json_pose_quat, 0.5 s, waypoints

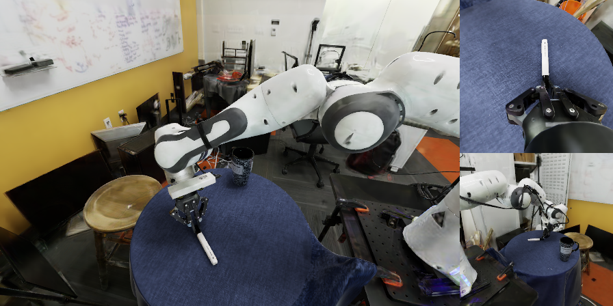R 662 19 16, -36 36 -86, 72 70 0, 16. Camera 489 387 602, 15 -80 -57, -98 -21 3
{"arm": {"position": [0.662, 0.019, 0.016], "rotation": [0.244, -0.376, -0.888, -0.102], "gripper": 0.016}}

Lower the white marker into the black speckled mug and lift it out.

{"arm": {"position": [0.634, -0.052, 0.217], "rotation": [0.021, -0.513, -0.858, -0.005], "gripper": 0.000}}
